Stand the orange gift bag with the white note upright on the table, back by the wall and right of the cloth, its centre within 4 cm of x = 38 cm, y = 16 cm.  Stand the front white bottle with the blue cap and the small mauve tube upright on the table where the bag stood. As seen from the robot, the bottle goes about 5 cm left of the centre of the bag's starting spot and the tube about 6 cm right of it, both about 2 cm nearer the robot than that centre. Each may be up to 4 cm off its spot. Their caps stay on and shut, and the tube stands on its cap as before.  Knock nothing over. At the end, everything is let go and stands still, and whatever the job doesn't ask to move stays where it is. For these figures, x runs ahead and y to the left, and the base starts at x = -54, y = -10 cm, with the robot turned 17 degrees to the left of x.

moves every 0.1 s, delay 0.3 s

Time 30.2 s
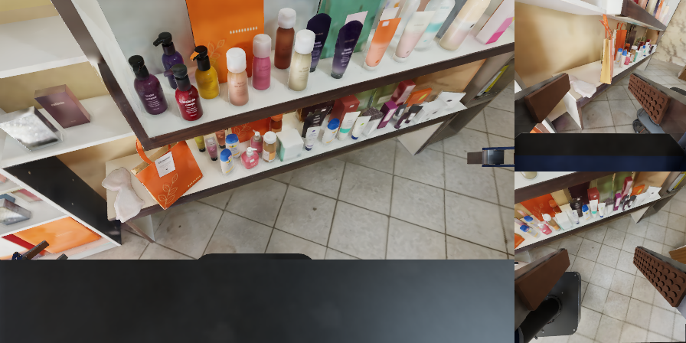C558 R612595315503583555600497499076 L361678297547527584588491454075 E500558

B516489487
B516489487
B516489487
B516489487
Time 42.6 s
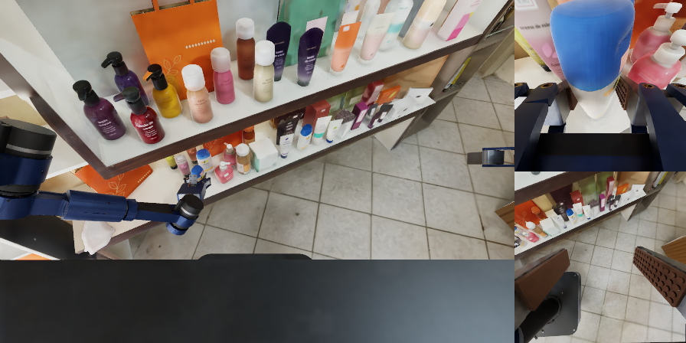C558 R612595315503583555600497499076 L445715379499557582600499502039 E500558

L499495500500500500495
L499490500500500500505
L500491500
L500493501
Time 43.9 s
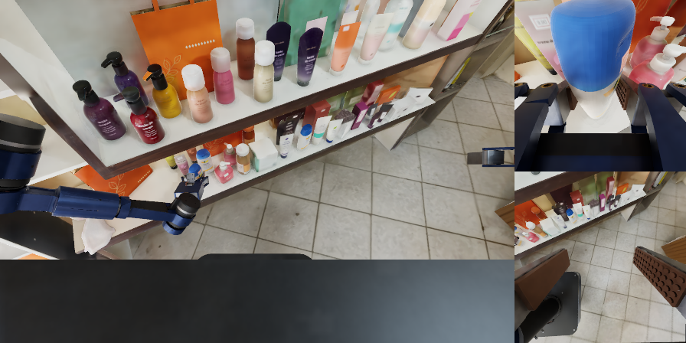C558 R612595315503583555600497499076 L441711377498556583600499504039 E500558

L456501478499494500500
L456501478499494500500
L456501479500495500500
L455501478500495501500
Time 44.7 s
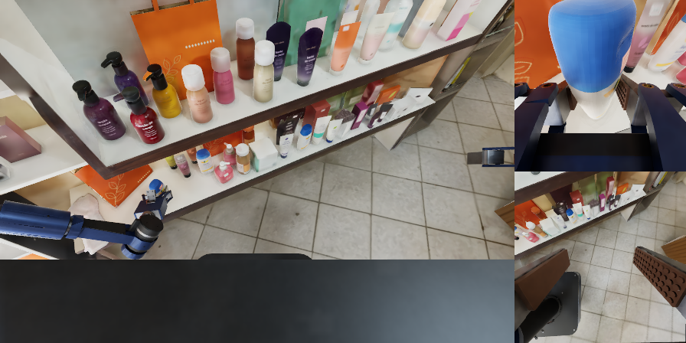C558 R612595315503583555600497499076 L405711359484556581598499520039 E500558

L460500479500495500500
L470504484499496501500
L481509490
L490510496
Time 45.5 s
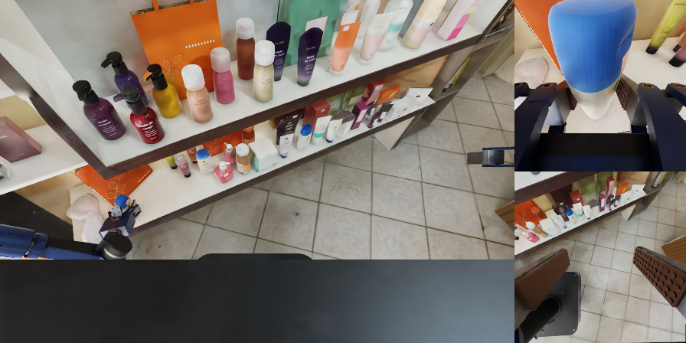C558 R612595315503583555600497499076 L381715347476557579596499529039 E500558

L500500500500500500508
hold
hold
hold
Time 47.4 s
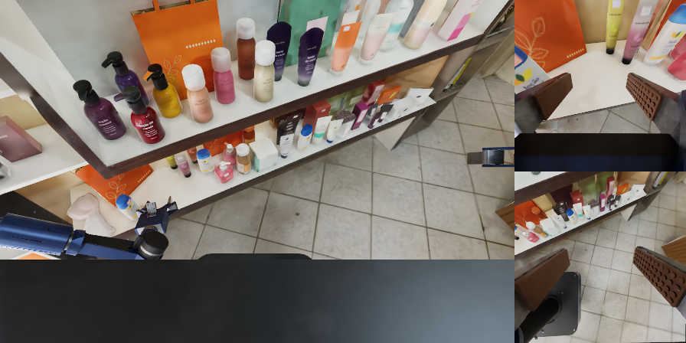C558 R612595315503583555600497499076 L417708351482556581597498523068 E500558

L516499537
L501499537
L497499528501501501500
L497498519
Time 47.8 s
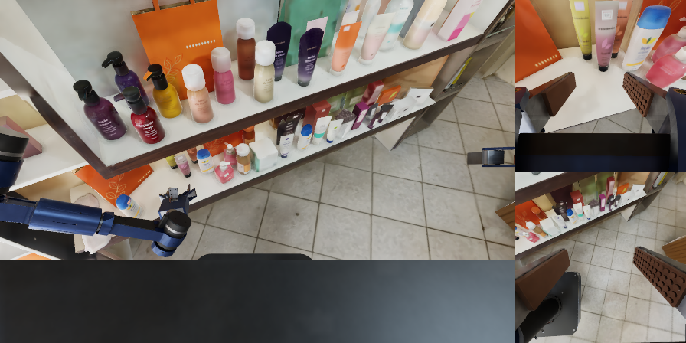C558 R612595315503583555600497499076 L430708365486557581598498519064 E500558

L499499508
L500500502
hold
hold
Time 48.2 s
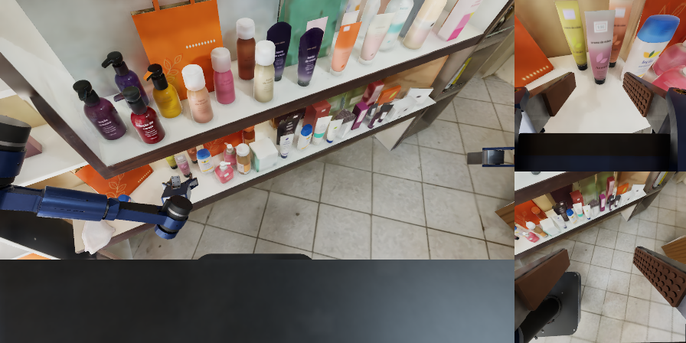C558 R612595315503583555600497499076 L429708374486556582598498518064 E500558

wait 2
L499507509
L498513517
L496514522499500500500
L496514525
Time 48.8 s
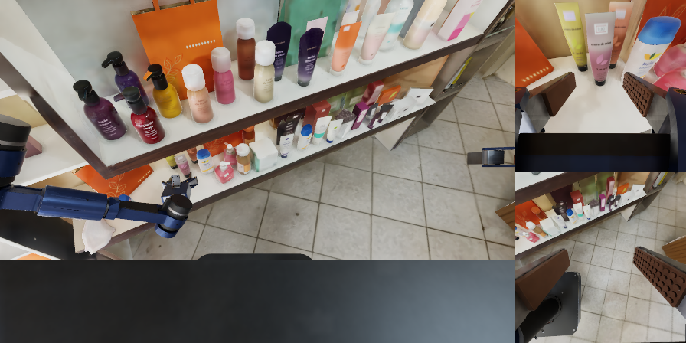C558 R612595315503583555600497499076 L429710376486556581598499518064 E500558

L496512525
L497510523
L497507519
L497505515
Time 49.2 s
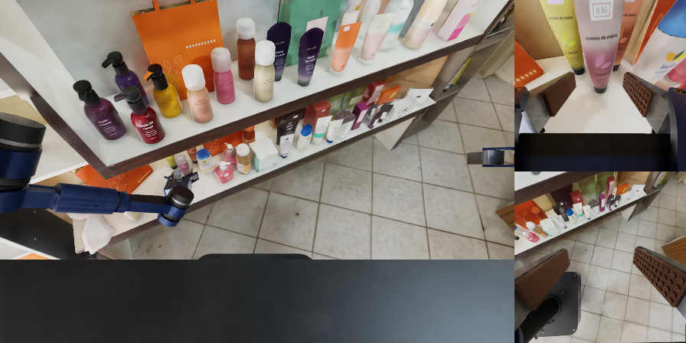C558 R612595315503583555600497499076 L427716386486557581598499518064 E500558

L499503508500500500495
L501501502500500500495
L501500500500500500489
L500500500500500500489
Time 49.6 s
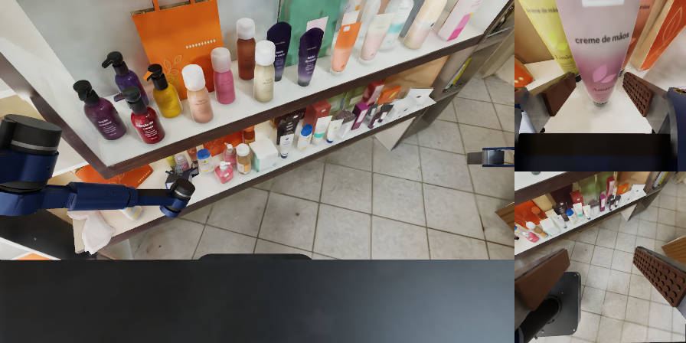C558 R612595315503583555600497499076 L426718392486557581598499518062 E500558

L499500500500500500489
L500500500500500500489
L500500500500500500489
L500500500500500500489
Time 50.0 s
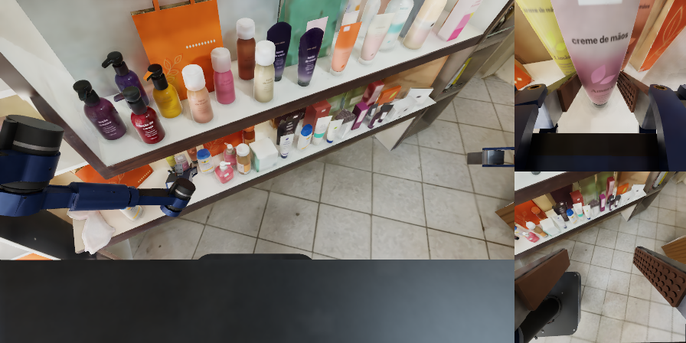C558 R612595315503583555600497499076 L426718392486557581598499518046 E500558

L500500500500500500489
L500500500500500500495
L500500500500500500495
L500495500500500500495
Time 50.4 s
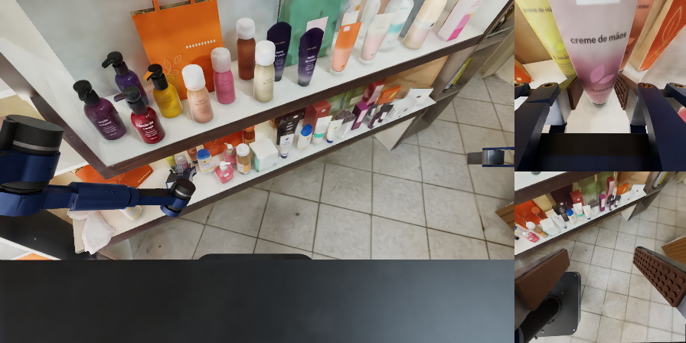C558 R612595315503583555600497499076 L426718392486557581598499518038 E500558

L500490500500500500505
L499491501
L499493501
L500496500
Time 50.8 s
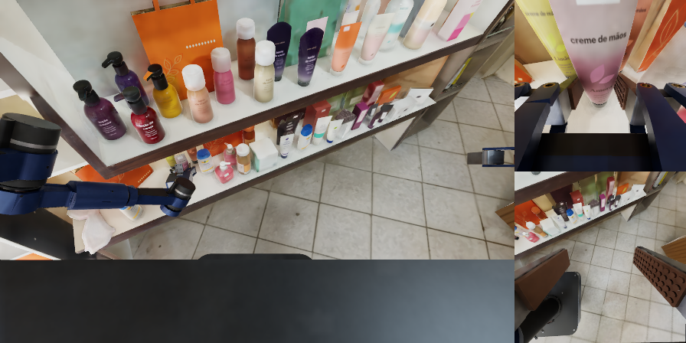C558 R612595315503583555600497499076 L426716392486557581598499518037 E500558

hold
hold
hold
L496500491501499500500
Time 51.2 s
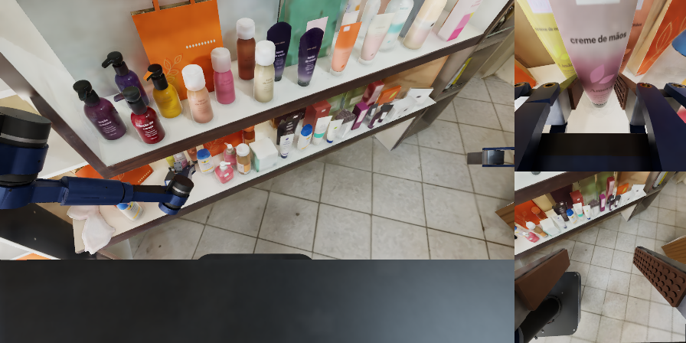C558 R612595315503583555600497499076 L426714392486557581598499518037 E500558

L491500483501498500500
L487501473500497500500
L484501466500497500500
L483502461499497500500
L482501459499496500500
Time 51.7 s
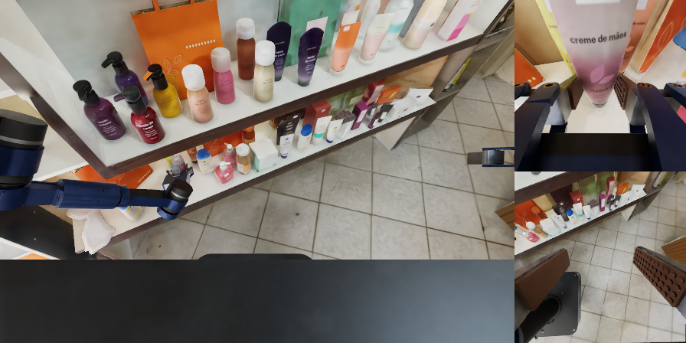C558 R612595315503583555600497499076 L423714386484556581598498521037 E500558

L481501459500497500500
L481501460500497500500
L482502462500497500500
L485502464500497500500
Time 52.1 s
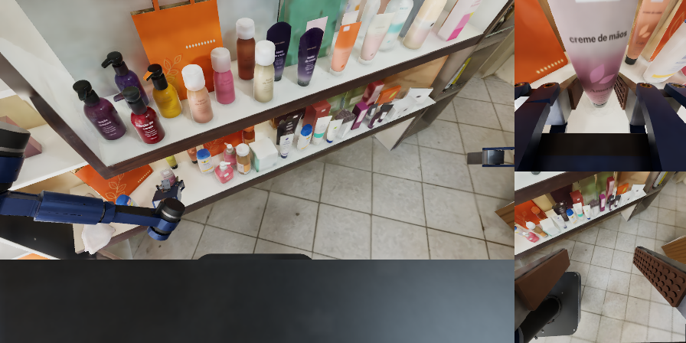C558 R612595315503583555600497499076 L415714369480556580597498526037 E500558

L489506474
L494510485499499500500
L497510493
L499510498
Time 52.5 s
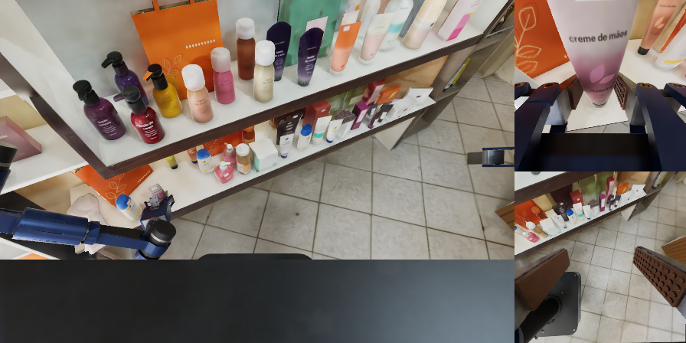C558 R612595315503583555600497499076 L409715354476556579595498530037 E500558

L500506499500500500527
L501502499500500499527
L501500500500500499519
hold
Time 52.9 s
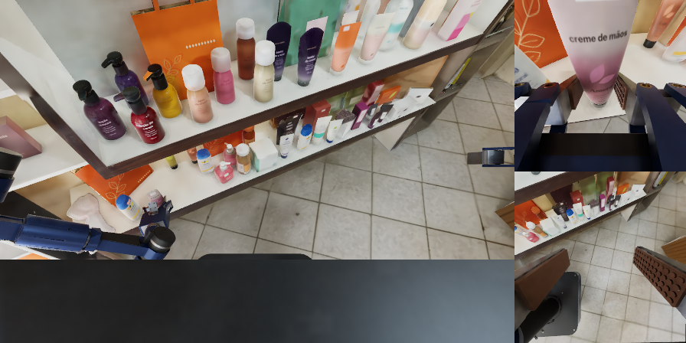C558 R612595315503583555600497499076 L408718353476557579595499530045 E500558

hold
hold
L503495490
L506490481
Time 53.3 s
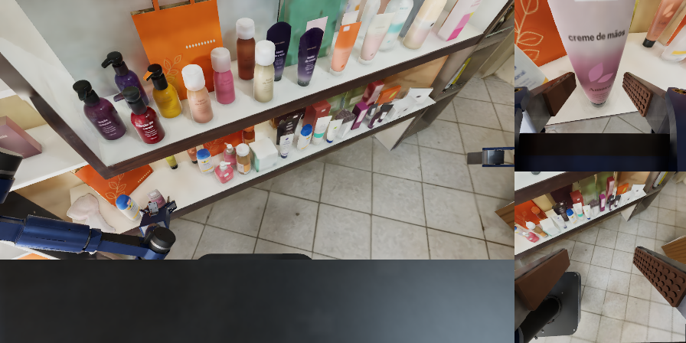C558 R612595315503583555600497499076 L408718353476557579595498530063 E500558

L509486471
L511482464
L512482463
L511484464
L508488473
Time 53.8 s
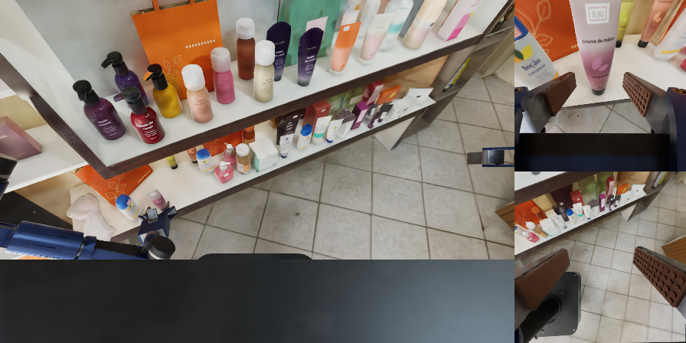C558 R612595315503583555600497499076 L412712341476557579595498531063 E500558

L505492482
L502497492
L501500498
hold
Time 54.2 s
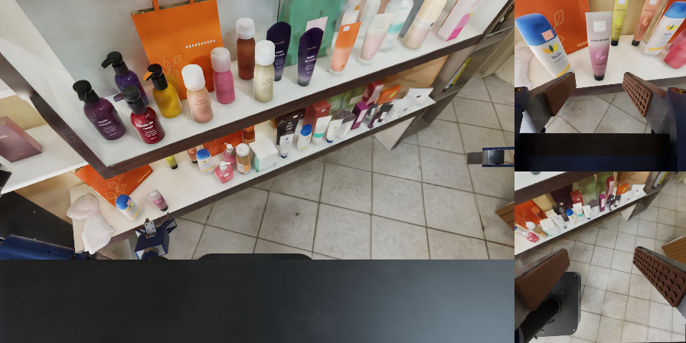C558 R612595315503583555600497499076 L415706329476557579595498530063 E500558

hold
hold
hold
hold
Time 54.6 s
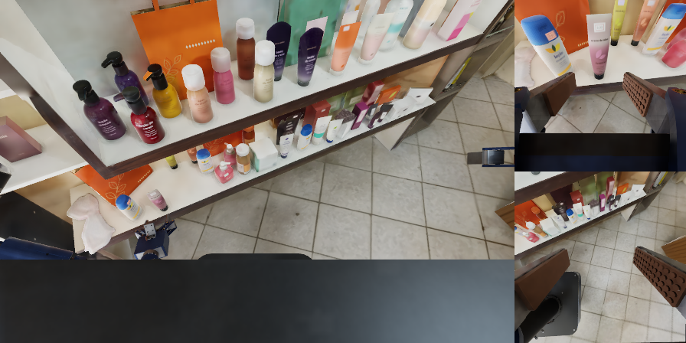C558 R612595315503583555600497499076 L415706329476557579595498530063 E500558

hold
hold
hold
hold
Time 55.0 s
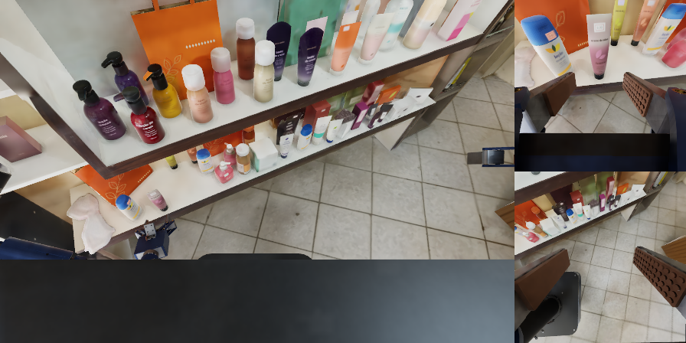C558 R612595315503583555600497499076 L415706329476557579595498530063 E500558

hold
hold
hold
hold
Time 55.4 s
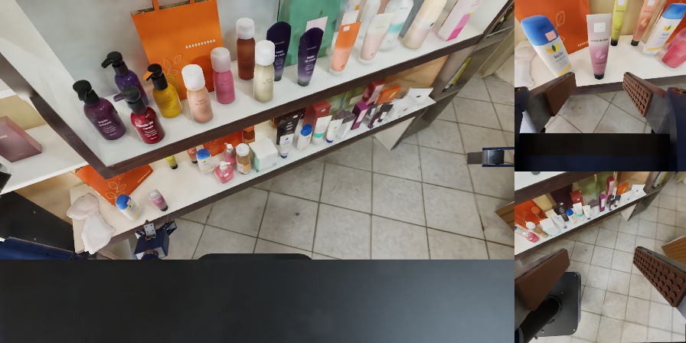C558 R612595315503583555600497499076 L415706329476557579595498530063 E500558

done
